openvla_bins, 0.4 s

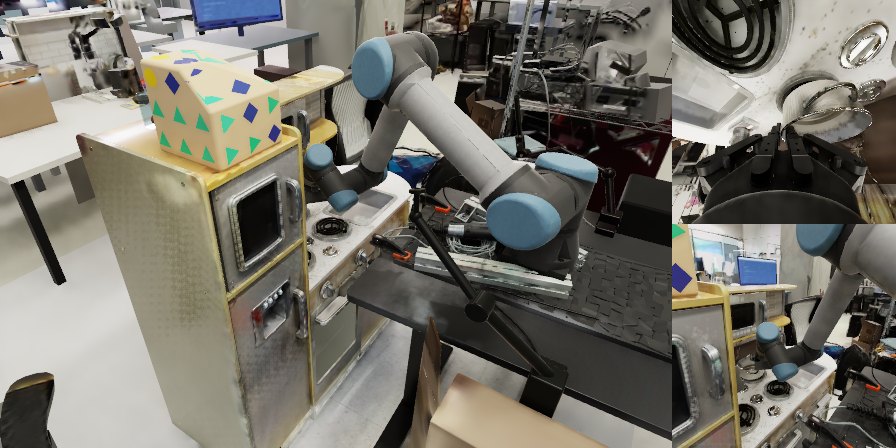R -99 -97 1483, -18 31 93, -96 15 -24, 8. Camera 869, 0 -84 -54

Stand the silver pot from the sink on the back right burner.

128 129 129 128 128 128 0
